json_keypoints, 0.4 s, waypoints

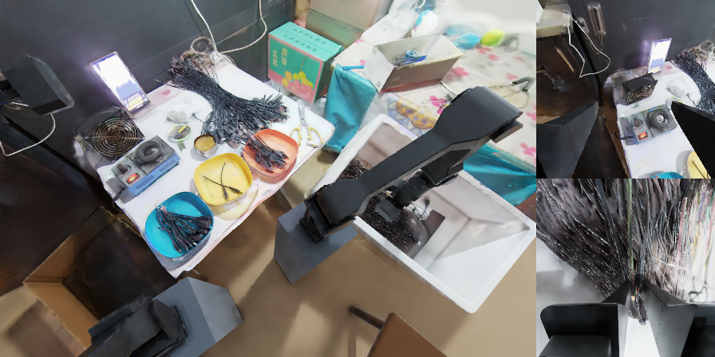R -67 -516 -190, 0 3 -100, 4 -100 -3, 10. L 355 180 281, 77 -3 -63, -3 -100 1, 86. Camera -68 -3 509, 42 -28 -87, -55 -83 0
{"right": {"points": [-66.1, -519.6, -70.1, -67.3, -501.2, -189.6, -66.1, -531.0, -190.5]}, "left": {"points": [262.4, 184.1, 357.4, 353.2, 127.1, 281.8, 356.8, 233.1, 280.5]}}

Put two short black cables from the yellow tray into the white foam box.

{"right": {"points": [-66.2, -520.4, -71.2, -68.2, -507.7, -190.9, -67.3, -527.7, -191.4]}, "left": {"points": [262.4, 184.0, 357.4, 353.2, 126.9, 281.9, 356.8, 232.9, 280.6]}}
